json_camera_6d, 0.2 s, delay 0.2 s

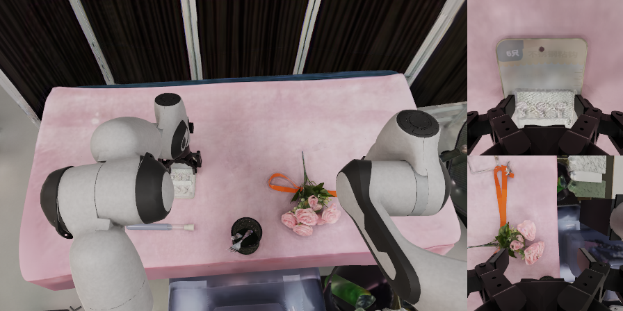R 312 107 919, 0 50 87, 0 87 -50, 85. L -174 51 1271, 1 62 78, 100 2 -3, 75. Camera 1158, -1 -47 -88
{"right": {"position": [0.312, 0.107, 0.919], "rotation": [1.000, 0.001, -0.006, -0.004, 0.867, -0.498], "gripper": 0.085}, "left": {"position": [-0.174, 0.051, 1.271], "rotation": [0.039, -0.782, 0.622, 0.999, 0.025, -0.031], "gripper": 0.075}}

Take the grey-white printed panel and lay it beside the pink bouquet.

{"right": {"position": [0.260, 0.091, 0.941], "rotation": [0.988, 0.150, -0.029, -0.146, 0.871, -0.469], "gripper": 0.085}, "left": {"position": [-0.172, 0.040, 1.248], "rotation": [0.022, -0.782, 0.623, 1.000, 0.009, -0.023], "gripper": 0.065}}
